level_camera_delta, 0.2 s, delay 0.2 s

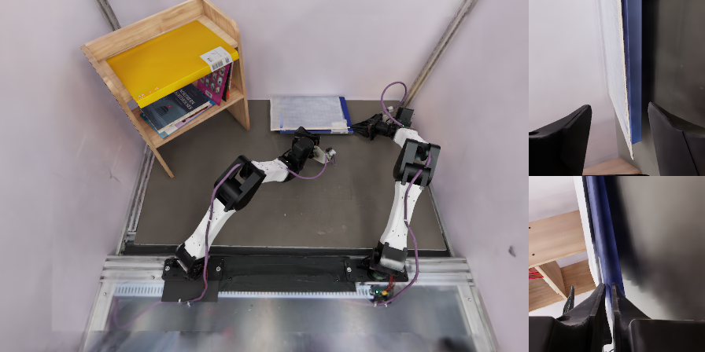R 367 904 736, -73 34 59, 21 94 -28, 6. L 136 872 671, 38 31 87, -3 95 -32, 53. Camera 938, -2 88 48, 100 2 0

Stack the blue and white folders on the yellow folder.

R501481497499502519494 L500494501499501500501
